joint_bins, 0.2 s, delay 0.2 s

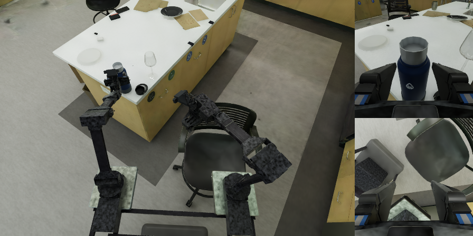R joints 37 -7 13 1 81 -10, 259 -97 299, 0 5 -100, 73 -68 -3, 68. L joints 6 36 -1 -13 -26 11, 671 376 227, 97 18 -19, 19 -98 0, 69. Camera -177 -20 1112, 51 1 -86, 2 -100 0

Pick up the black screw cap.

128 128 128 128 128 128 254 123 129 126 146 141 107 219
